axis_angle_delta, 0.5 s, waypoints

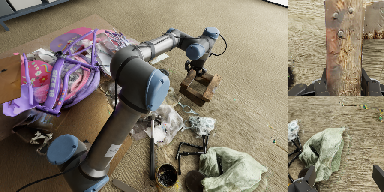R 373 -360 424, 47 0 -88, 0 -100 0, 88. L 813 201 106, -1 1 -100, 15 -99 -1, 49. Camera 135 -7 779, 40 39 -83, 71 -71 1

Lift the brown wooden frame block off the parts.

right position: 0.0 0.0 0.0
left position: 0.1 -0.1 -2.9; rotation: -0.24 -0.95 0.18 0.6; gripper: 0.9
